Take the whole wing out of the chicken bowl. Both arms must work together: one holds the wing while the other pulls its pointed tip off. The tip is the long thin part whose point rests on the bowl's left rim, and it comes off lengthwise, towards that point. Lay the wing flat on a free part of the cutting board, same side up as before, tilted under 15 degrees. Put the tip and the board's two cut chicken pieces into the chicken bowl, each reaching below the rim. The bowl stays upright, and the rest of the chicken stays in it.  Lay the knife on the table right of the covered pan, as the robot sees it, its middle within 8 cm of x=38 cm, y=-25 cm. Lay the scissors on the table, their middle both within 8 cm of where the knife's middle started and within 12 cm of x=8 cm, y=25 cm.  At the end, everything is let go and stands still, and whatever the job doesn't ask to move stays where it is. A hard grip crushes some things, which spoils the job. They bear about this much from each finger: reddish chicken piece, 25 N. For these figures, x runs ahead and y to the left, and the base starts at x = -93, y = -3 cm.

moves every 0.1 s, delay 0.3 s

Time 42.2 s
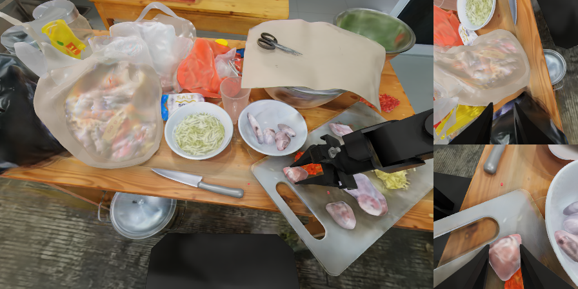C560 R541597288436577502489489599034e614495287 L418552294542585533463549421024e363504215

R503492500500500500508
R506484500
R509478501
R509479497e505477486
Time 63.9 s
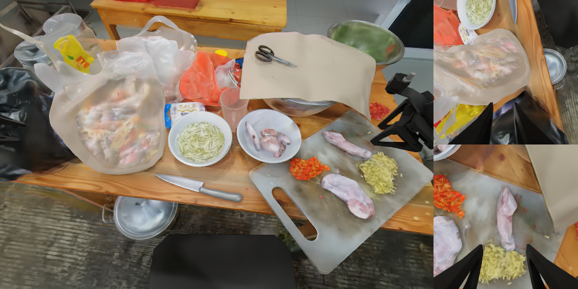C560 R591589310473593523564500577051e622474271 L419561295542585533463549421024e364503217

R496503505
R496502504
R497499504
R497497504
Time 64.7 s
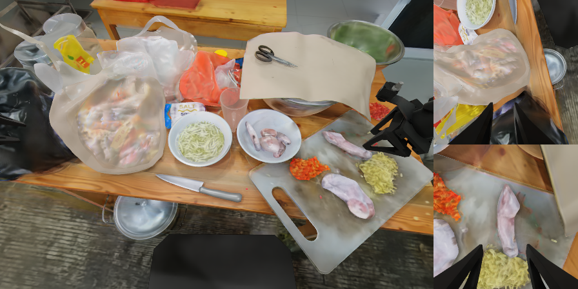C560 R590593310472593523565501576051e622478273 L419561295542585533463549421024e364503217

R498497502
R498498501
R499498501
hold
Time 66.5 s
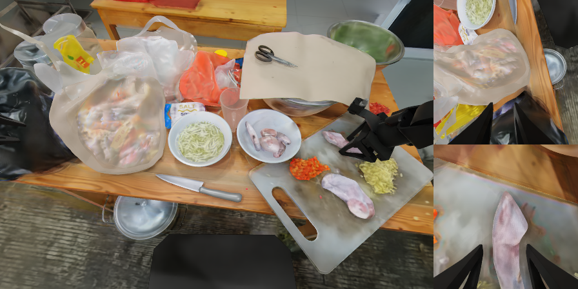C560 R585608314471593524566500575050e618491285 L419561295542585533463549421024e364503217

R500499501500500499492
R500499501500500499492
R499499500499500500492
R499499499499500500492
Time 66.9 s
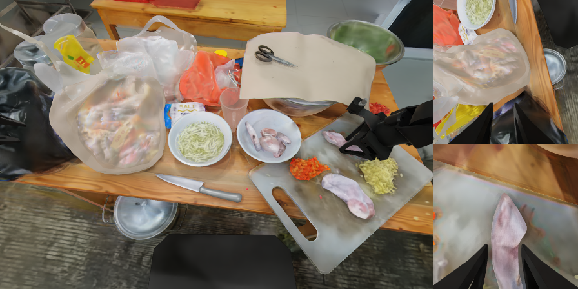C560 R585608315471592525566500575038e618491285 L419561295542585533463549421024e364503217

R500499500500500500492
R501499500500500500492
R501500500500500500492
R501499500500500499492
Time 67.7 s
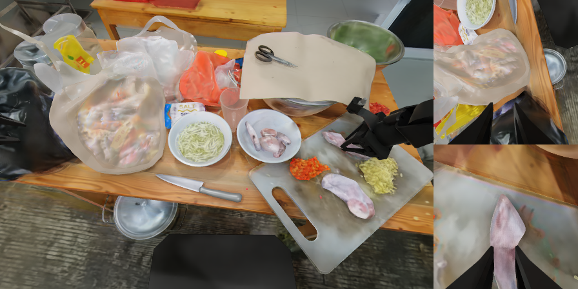C560 R585608315472593525566500575022e617491285 L419561295542585533463549421024e364503217

R500476501
R499476498
R500486494
R501494494
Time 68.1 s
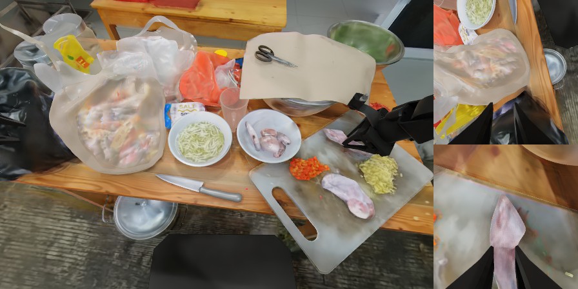C560 R585605317473593525565499576022e617488285 L419561295542585533463549421024e364503217

R501499493
R501499494
R502499494
R501498496
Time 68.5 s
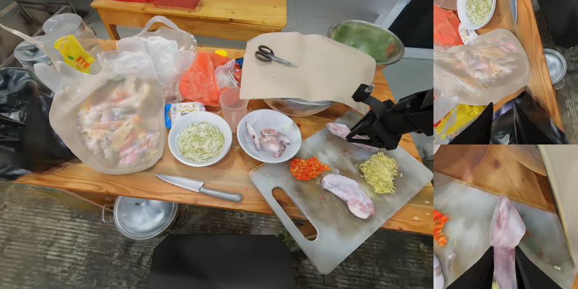C560 R585600317472593525565498576022e618484282 L419561295542585533463549421024e364503217

R500497499
R500498500
hold
hold
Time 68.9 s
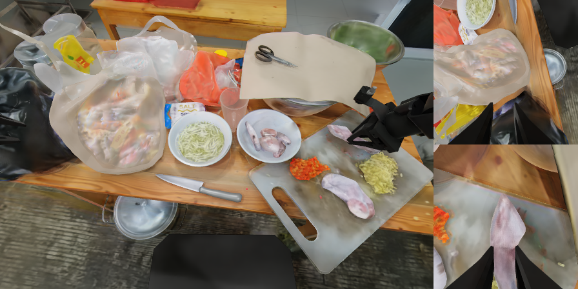C560 R585601316472593525566500575022e619484282 L419561295542585533463549421024e364503217

R501486494
R502473488500498500500
R486473493
R472483498
R461493499499496501500
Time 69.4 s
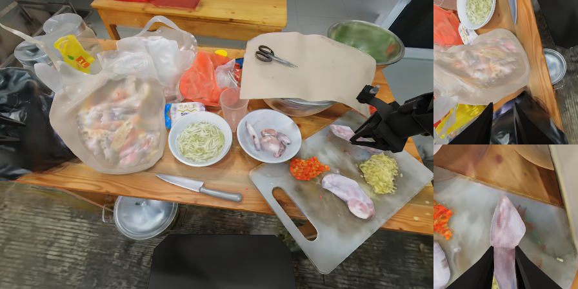C560 R586599315473593524566500575022e619483280 L419561295542585533463549421024e364503217

R454494505500494501500
R455497505499495500500
R455498503499495500500e480503522
R455497505500495501500e481504521
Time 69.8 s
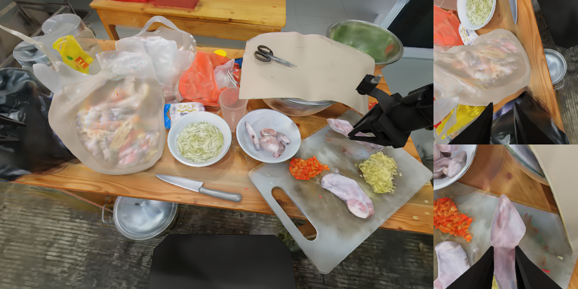C560 R578591314472592526567499575022e618478278 L419561295542585533463549421024e364503217

R455497504500496502500
R456497505500496500500
R455497504499495501500
R455498503499495501500
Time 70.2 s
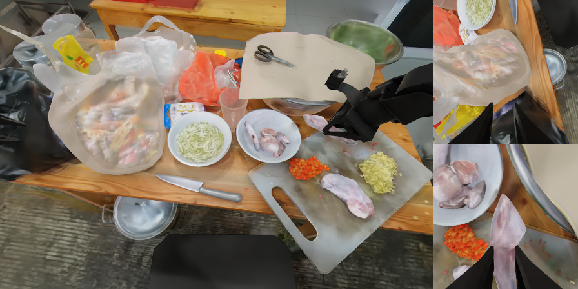C560 R563591317472593525565499576022e611479286 L419561295542585533463549421024e364503217

R457498505500496500500
R457498504500495500500
R462499503500496501500
R470500503500497501500
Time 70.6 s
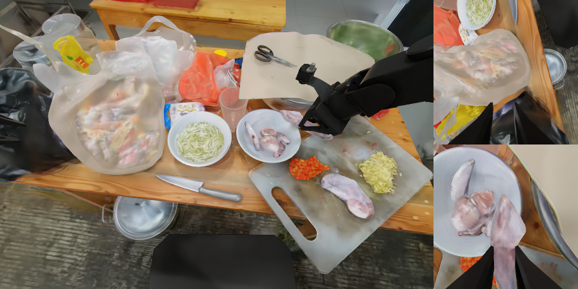C560 R549590319472593524564500577022e601480294 L419561295542585533463549421024e364503217

R478506503
R483510504
R486511504
R487508504e480503510
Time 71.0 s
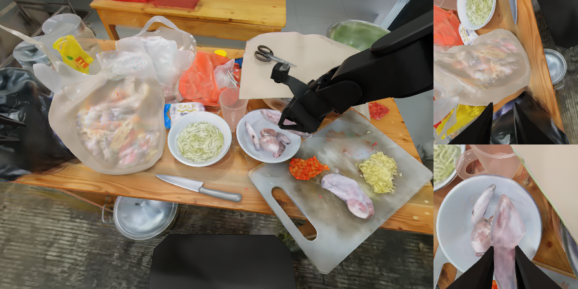C560 R538590320471593523562500579022e593481299 L419561295542585533463549421024e364503217

R488505505e480500509
R494507503501498499500
R498508503
R498510502
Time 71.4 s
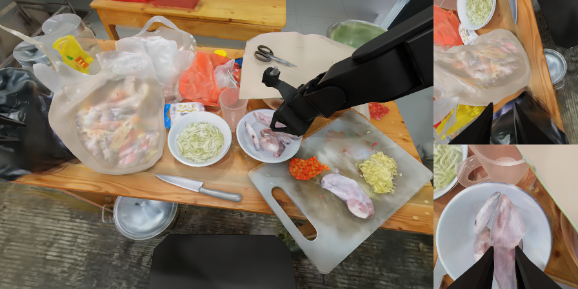C560 R534593320470593522562501579022e589483302 L419561295542585533463549421024e364503217

R498512501e484504508
R497508501500498499516e484501506
R497504502500498498516
R497500504501499499510
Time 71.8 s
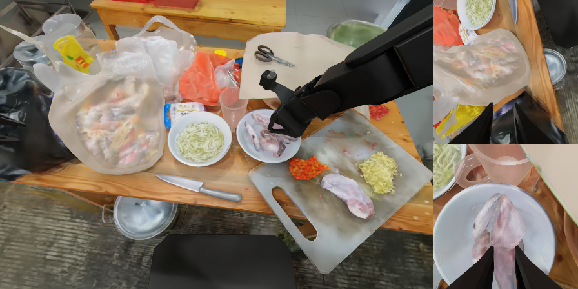C560 R534595321469592523562501579022e587484304 L419561295542585533463549421024e364503217

R497500503
R496500503
R496500503
R497500502
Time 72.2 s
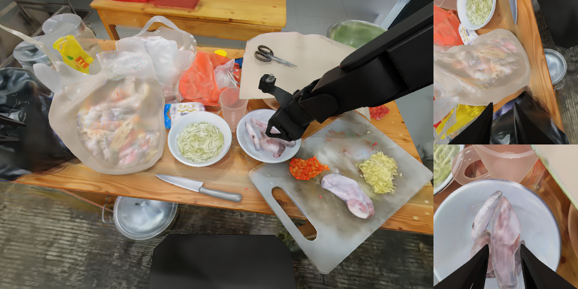C560 R534597320470593522561501579037e584484305 L419561295542585533463549421024e364503217

R498500501
R498499501
R499499500
hold
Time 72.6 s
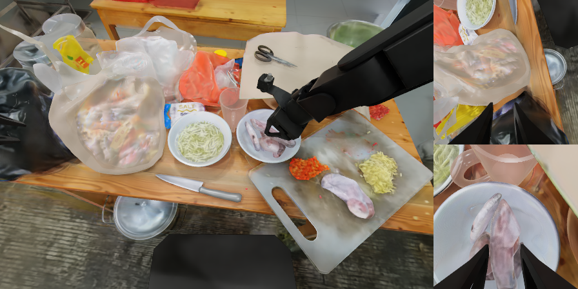C560 R534597321470593522561500580037e583484305 L419561295542585533463549421024e364503217

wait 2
R503488497
R507476493
R503468486501498501500
R500471479500497501500
R490484470498494500500
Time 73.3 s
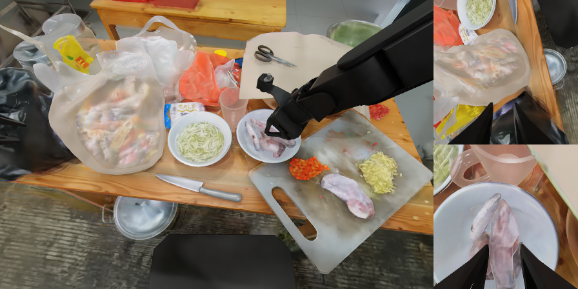C560 R533595321471593522560500580037e583483305 L419561295542585533463549421024e364503217

R483491469499492501500
R477494468499491501500
R473495468499490501500
R473496467498490501500
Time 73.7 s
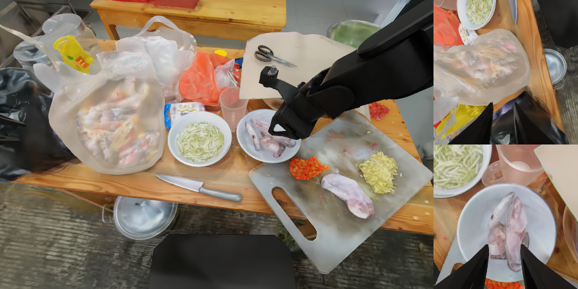C560 R533588316470593522557499582037e584476301 L419561295542585533463549421024e364503217

R475497466497490501500
R475497466498490501500
R476497467499491501500e485509508
R475497464497490501500e486512508
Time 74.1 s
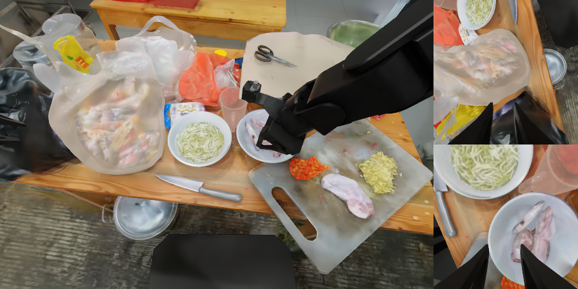C560 R523586305468593519545498589037e576476304 L419561295542585533463549421024e364503217

R475497464497490501500
R475496468499490501500
R476497467498490501500
R486498476497494501500e492511505
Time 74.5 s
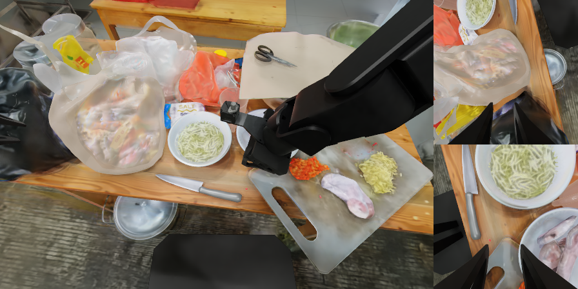C560 R515586296466593515536499593037e570479306 L419561295542585533463549421024e364503217

R489504483498496500500e495517507
R488508488499497501500
R488509488498497501500
R491505492
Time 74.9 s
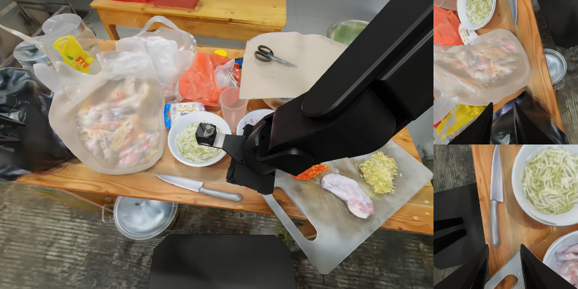C560 R506587287465593511525498597037e560482309 L419561295542585533463549421024e364503217

R493504499
R494505501
R494506501e501512503
R496506501e502512503
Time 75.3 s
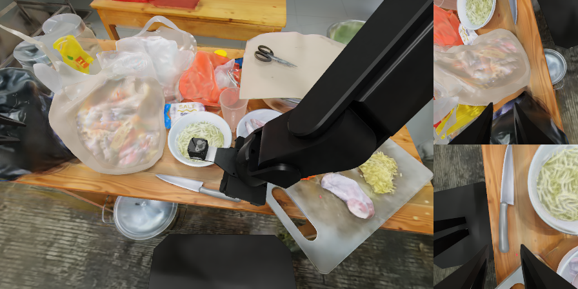C560 R503590283464593508522500597037e557488311 L419561296542585533463549421024e364503217

R496506501
R496504504
R497503503
R498501500
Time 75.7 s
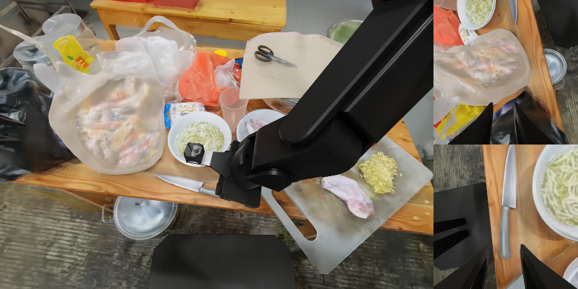C560 R502593283464593508522500598037e556492312 L419561296542585533463549421024e364503217

R499500500
hold
hold
hold
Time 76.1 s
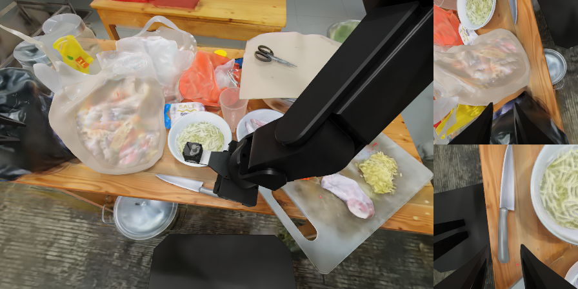C560 R501594284464593508522500597037e556495313 L419561296542585533463549421024e364503217

hold
R496510500
R491520500
R490528499
R491529501
R493522504
R498513504
R499506504
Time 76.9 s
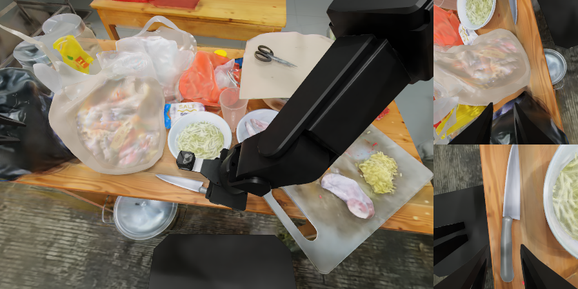C560 R496602283463592508522501598037e551501314 L419561296542585533463549421024e364503217

R500508503 L499499502
R500509502 L499500503
R498508503
R498507502
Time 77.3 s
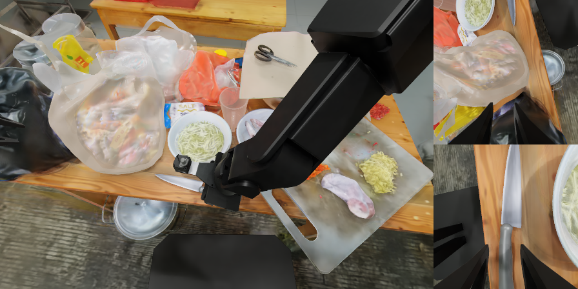C560 R495606284463593508522500597037e549506314 L419561295542585532462548421024e364503217

R496506502
R496506502
R497504502501499501491
R498502502501500501491
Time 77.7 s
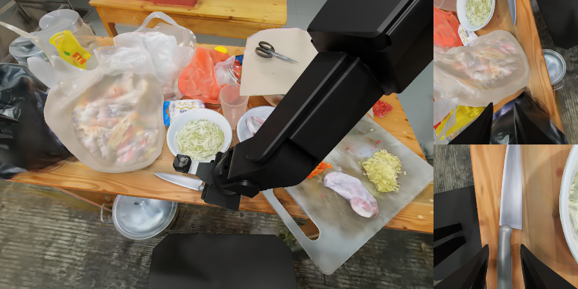C560 R496613284464593508521500598037e549512315 L420565294542585533463549421024e366510215

R499500501500500500482
R500499501500500500483
R499499502500500500486
R499499501500500500488
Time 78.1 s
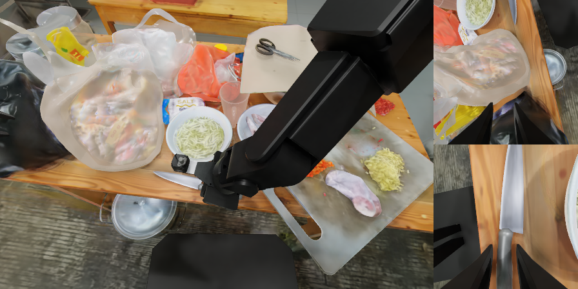C560 R495612284463593508521500598024e549512315 L420563294542585533463549421024e366510215

R499499502500501500492
R499499501500501500492
R501489500500500500492
R502478498
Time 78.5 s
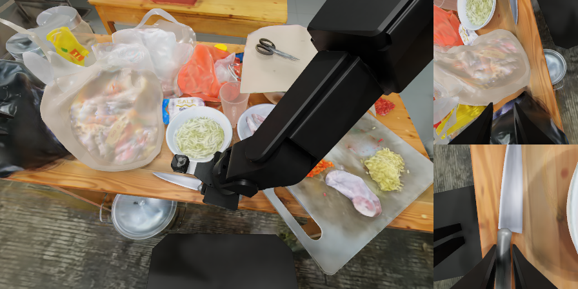C560 R495612284464593507520500598018e549511315 L420562294542585533463549421024e366510215

R501470498
R503470494
R505482495
R504493497
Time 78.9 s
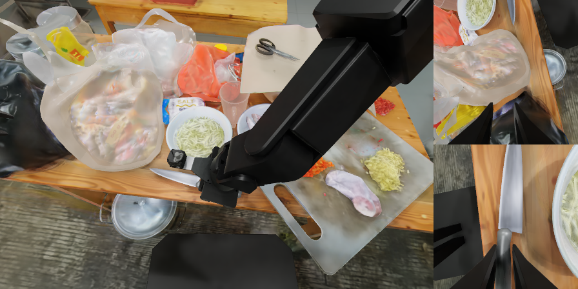C560 R494607284464593508520499598018e550507314 L420562294542585533463549421024e366510215

R504500498
R504500498
R504500499
R504500498
